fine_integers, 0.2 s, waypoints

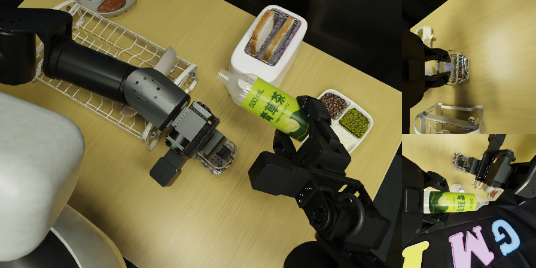R 445 -195 330, 64 54 -54, 67 -6 74, 61. L 390 -84 83, 24 -12 -96, 18 98 -8, 30. Camera 140 -194 945, 28 18 -94, 54 -84 0
44461,-19500,32971,16519,20215,14082,6097,38952,-8371,8263,2412,28735,-1530,2971

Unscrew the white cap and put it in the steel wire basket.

44456,-19486,32968,16503,20233,14100,2083,39035,-8457,6674,2417,28799,-1478,0
